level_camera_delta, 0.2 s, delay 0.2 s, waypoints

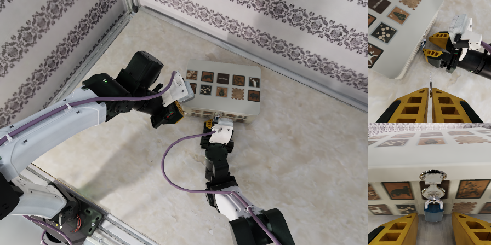R 114 724 259, 12 29 95, 99 1 -13, 35. L -8 605 244, 67 74 3, 29 -22 -93, 1. Camera 752, 1 94 34, 100 -1 0

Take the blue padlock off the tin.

R501506510499498498501 L500500500500500500499
